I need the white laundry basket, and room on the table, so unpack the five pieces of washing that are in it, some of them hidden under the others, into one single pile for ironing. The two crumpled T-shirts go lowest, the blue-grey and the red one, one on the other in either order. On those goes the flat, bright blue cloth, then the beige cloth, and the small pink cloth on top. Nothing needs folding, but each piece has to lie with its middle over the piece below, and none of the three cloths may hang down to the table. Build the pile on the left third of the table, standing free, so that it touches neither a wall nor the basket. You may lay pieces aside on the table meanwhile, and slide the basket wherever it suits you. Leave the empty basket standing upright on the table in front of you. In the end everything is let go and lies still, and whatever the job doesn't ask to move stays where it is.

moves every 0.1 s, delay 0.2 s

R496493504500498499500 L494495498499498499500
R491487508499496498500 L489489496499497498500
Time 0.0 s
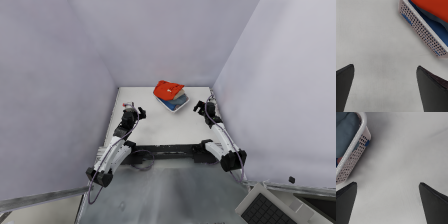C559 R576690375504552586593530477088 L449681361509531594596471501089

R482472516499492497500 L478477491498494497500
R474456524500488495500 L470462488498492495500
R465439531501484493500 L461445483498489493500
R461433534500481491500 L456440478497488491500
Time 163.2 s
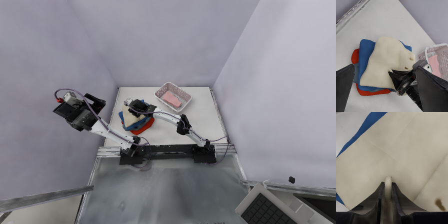C559 R430695361422556530536500593010 L399634341471544585569448550087

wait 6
R500505499
R500509499
R500509499500499500514
R502506498500499499514
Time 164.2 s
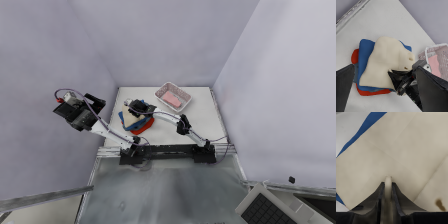C559 R430696361422555530536500593010 L399634341471544585569448550087

R503505498499500498512
R506504498499500497500
R506502499
R506503499
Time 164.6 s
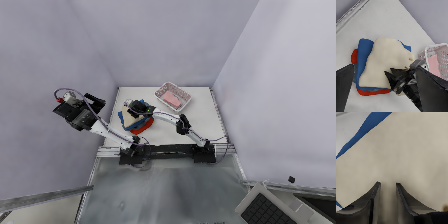C559 R428697361421553530535500594022 L399634341471544585569448550087

R506502499
R506493499500500498500
R506484499500500499500
R507474499501500501500
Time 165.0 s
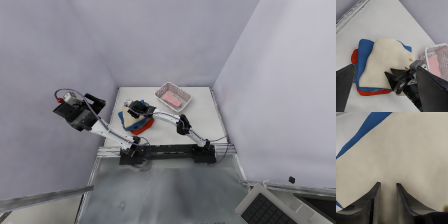C559 R428698361421554529535500594022 L399634341471544585569448550087

R507464499
R512451498502503503500
R517438496502505504500
R531429491503508506500
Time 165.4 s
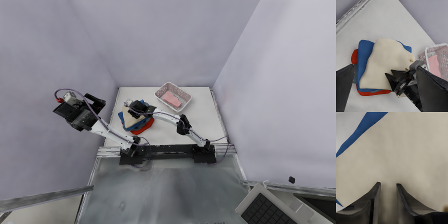C559 R430697360422556528535501594022 L399634341471544585569448550087

R543417487504511507500
R556416492505514508500
R558418500506517510500
R564442522504522507500
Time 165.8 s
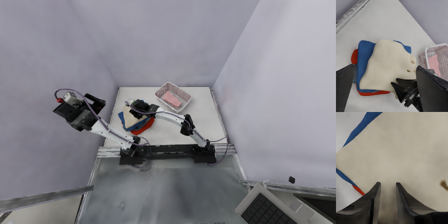C559 R439687354425560529537502593022 L399634341471544585569448550087

R567466541501526504500
R569485558498529501500
R574495571497532498500
R577495572497533498500
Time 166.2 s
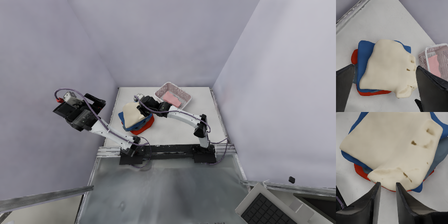C559 R455671352426556538547502588022 L399634341471544585569448550087

R577493567497532498500
R576494563497531498500
R575495563497531498500
R572504565497531497500
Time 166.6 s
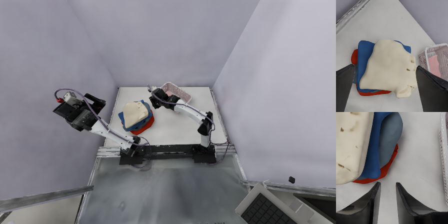C559 R479674375445564554573505568022 L399634341471544585569448550087

R569512565497531496500
R560522567497531496508
R552534570497531495508
R544543568496530495510
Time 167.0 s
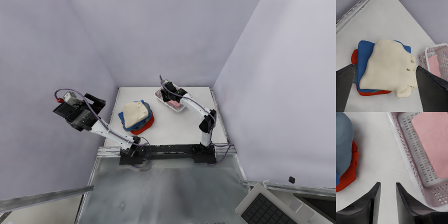C559 R500678393464569563589505545023 L399634341471544585569448550087

R540546565497529495505
R534536556499525496506
R529525549501522497500
R523511538503517497500
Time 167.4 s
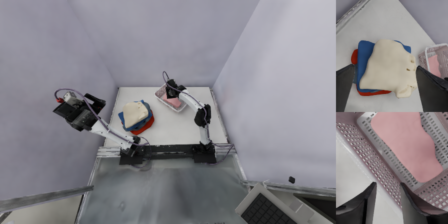C559 R512694410485577563598502520034 L399634341471544585569448550087

R519503530504514498500
R516498521504510498500
R514495516504508498500
R513494515504507498500
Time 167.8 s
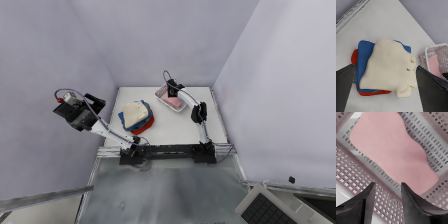C559 R515701418494578562600501508037 L399634341471544585569448550087

R512494515505506498500
R512496515505506498500
R512496515504506497500
R510497514504505498500
